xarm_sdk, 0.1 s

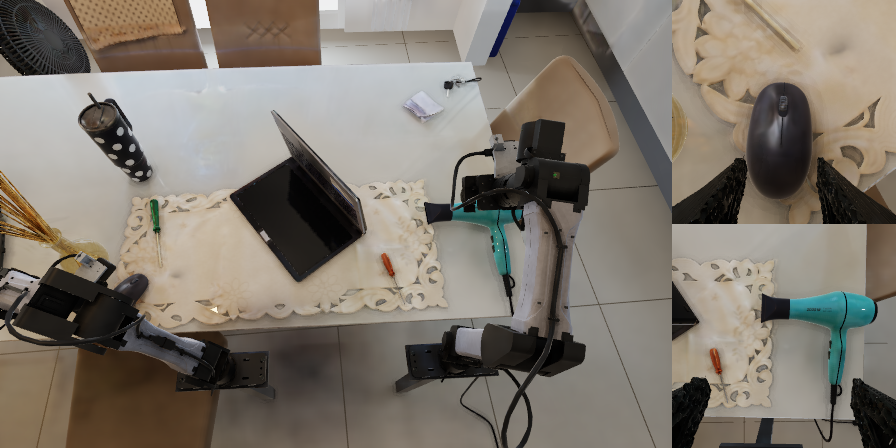R 276 -311 314, 45 0 -89, 2 -100 0, 94. L 184 541 78, 40 -29 -87, -57 -82 2, 49. Camera -123 21 996, 45 -3 -89, -5 -100 1
right.set_servo_cartesian([276.3, -310.8, 313.7, 179.8, -26.6, 1.1])
right.set_gripper_position(850)
left.set_servo_cartesian([184.1, 540.5, 78.3, 178.9, -29.9, -33.9])
left.set_gripper_position(442)

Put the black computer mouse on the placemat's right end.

right.set_servo_cartesian([276.3, -310.8, 313.8, 179.8, -26.6, 1.1])
left.set_servo_cartesian([183.8, 540.7, 78.3, 178.9, -29.9, -33.9])
left.set_gripper_position(449)
